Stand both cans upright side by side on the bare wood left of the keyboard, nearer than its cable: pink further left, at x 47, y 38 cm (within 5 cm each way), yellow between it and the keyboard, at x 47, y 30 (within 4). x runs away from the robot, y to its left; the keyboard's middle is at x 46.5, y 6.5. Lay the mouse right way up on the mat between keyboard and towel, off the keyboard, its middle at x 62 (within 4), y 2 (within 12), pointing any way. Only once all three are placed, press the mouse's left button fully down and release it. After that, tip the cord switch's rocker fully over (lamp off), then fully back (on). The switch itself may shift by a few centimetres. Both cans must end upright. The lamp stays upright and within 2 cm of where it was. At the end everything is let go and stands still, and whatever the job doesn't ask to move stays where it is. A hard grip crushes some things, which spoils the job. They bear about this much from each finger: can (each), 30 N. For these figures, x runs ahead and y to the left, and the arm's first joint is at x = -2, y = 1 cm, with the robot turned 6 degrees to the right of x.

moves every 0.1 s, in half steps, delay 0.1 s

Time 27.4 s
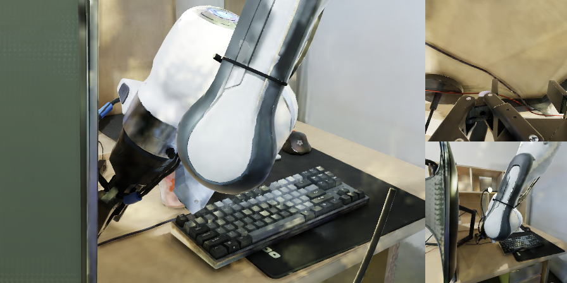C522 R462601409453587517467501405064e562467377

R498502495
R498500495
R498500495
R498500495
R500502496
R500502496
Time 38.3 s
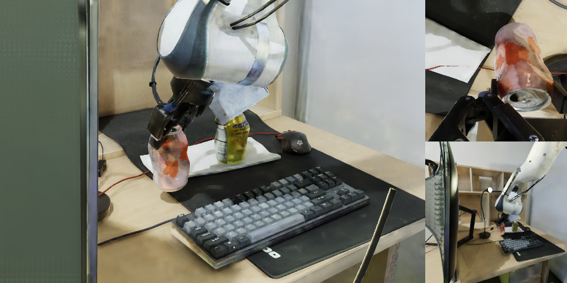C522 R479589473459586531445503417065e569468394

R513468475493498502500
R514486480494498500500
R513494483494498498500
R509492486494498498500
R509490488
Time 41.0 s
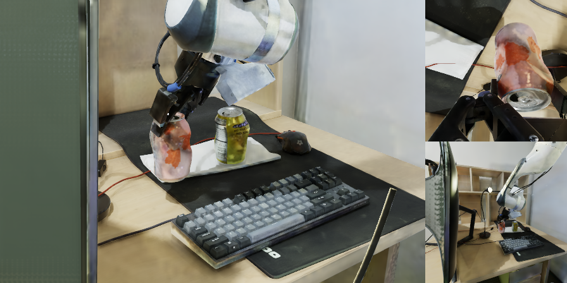C522 R481585468459587526446500416065e574463391

R520500411
R524492400
R526484394503500503500
R520480392502498505500
R515480395500496504500
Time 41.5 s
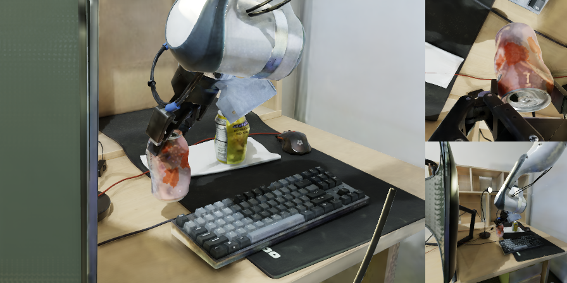C522 R481588452459587525449501414065e574461386

R508482398500494504500
R501482400500492504500
R496482401501490503500
R492482401501490503500
R488486406503490503500
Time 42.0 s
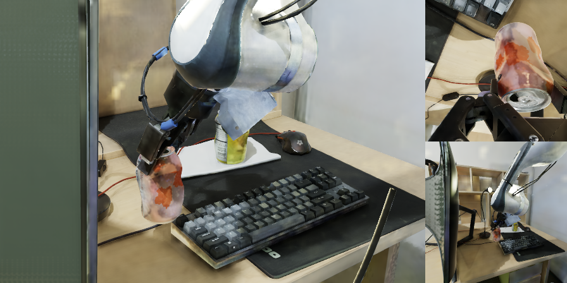C522 R478588433457588521456500410065e576459380

R486492412503492503500
R479504424503492503500
R471514434503492503500
R461528445503492503500
R453538453503494503500
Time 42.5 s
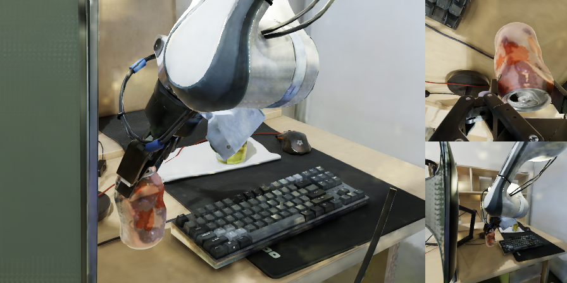C522 R473589418455588518464500407065e574459375

R457534467
R454532475500498504500
R456528480
R459524483500500504500
R464520487
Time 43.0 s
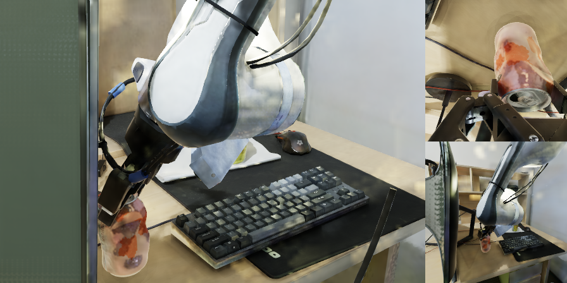C522 R467596411455588516467500406065e568463375

R469518491502500505500
R475516493
R479516494
R481516495
R482514496
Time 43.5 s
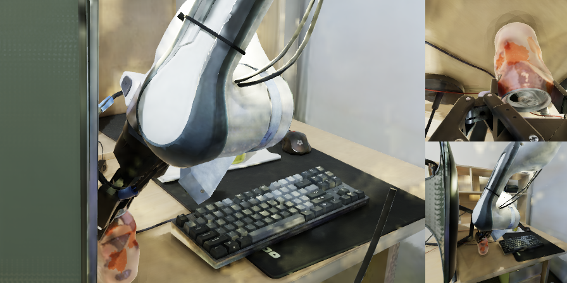C522 R464599409455588516469501405065e564465375

R484512498
R487512500
R489506502
R490502503
R492502504
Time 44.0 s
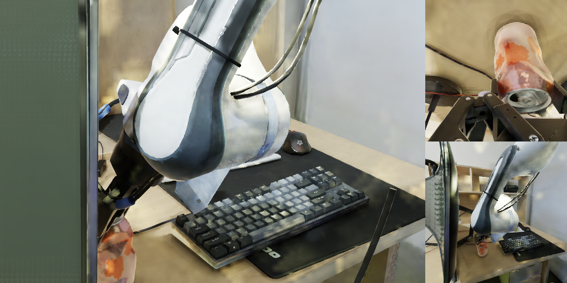C522 R463601408454587516469501405065e562467376

R492502504
R492502504
R492502504
R492502504
R495502502
hold
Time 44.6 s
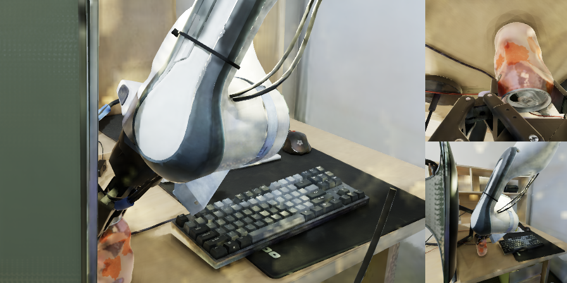C522 R462601409453587517467501406065e561467377

hold
hold
hold
R503502499498498499517
R503502499498498499517
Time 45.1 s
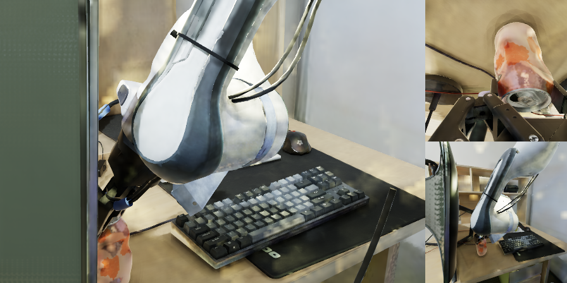C522 R462601409453586517467500406067e561468377

R503502499500500500514
R502498501500500500505
R513470494
R525444490
R541422492
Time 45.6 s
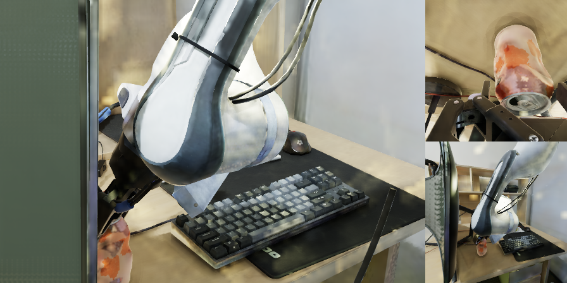C522 R462601409453586516468500405082e563467377

R560408494499502497500
R576416509498506495506
R584426520494510493506
R585446535492512493505
R584464550490514492500
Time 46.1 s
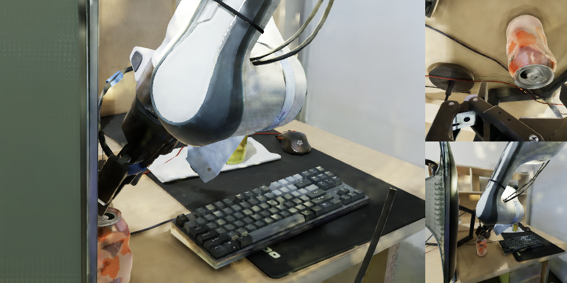C522 R469589414453586520464503407088e571461373

R580476559490516492500
R575482564490516492500
R571484562490516492500
R567484561490514492500
R566484558489514494500
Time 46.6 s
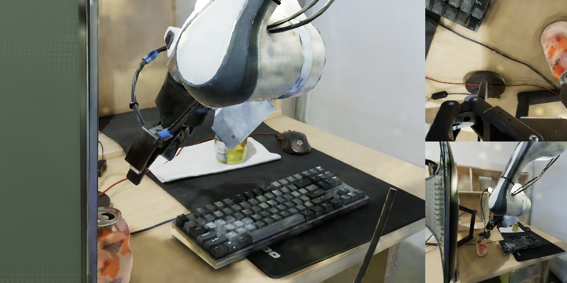C522 R479587430459588524454502411088e576458374

R566482558489514494500
R565482560491514495500
R566480565491514495500
R564482564491514495500
R559482564491514497500
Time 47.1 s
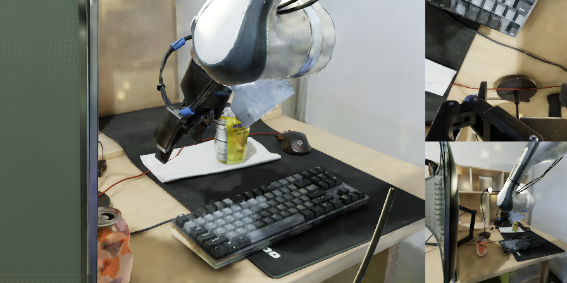C522 R489586446464590526446503416088e579457377

R552482566491514497500
R547482570492512499500
R538482576494512500500
R535484579495510502500
R532488582497510503500
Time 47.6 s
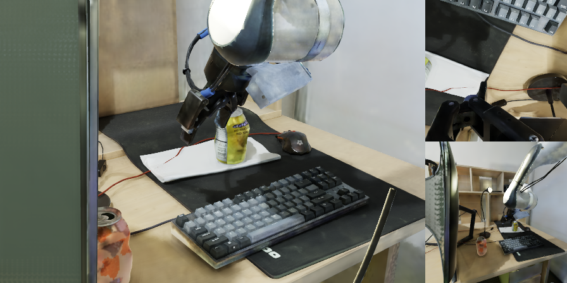C522 R498584461468590529437503422088e581457381

R527494582497510503500
R523498583497510503500
R521502582497508503500
R518502583499508504500
R518502585499508504500
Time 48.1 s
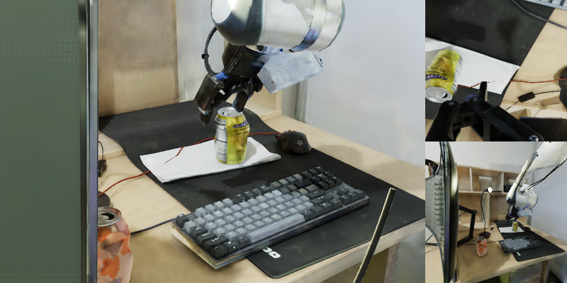C522 R505582478468589533431502428088e580458386

R518500585499510504500
R517500587499510504500
R515500587498510506500
R516500585498508506500
R506500560496504505500
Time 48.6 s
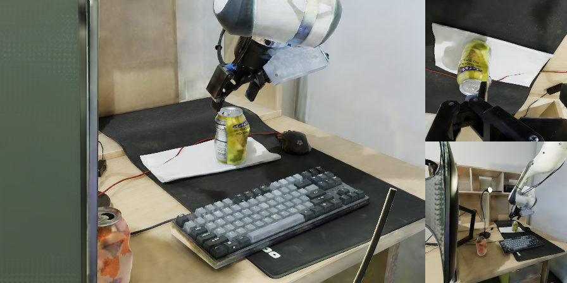C522 R511582495470587538425503434088e577462392

R504500553497504503500
R500500547497504503500
R499498544496504505500
R498498533496502505500
R500498530496502505500
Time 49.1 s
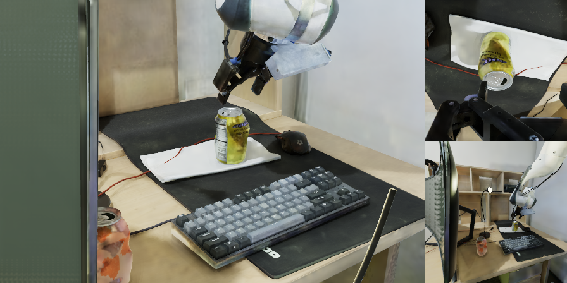C522 R514582504471587540422503438088e576464396

R497498525
R497498520
R496498518497498503500
R494498517
R492498510496498505500
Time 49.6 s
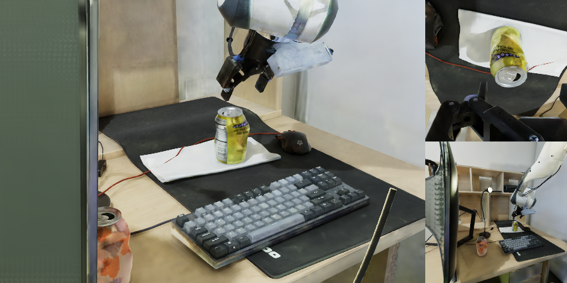C522 R516582510472587541420503440088e575466399

R492498510
R494498511496498505500
R493496508
R492496504
R490496498
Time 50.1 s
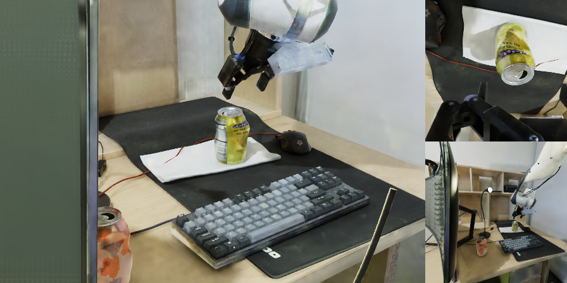C522 R516582513472586542420502441088e575467400

R489498496495496502500
R489498496495496502500
R489498496495496502500
R492496497
R496496499
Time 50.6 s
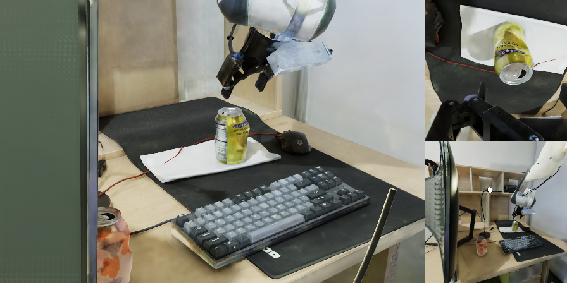C522 R515582512470587540420501440088e575467401

hold
hold
hold
hold
R497518509500502500500
R491534520500504500500
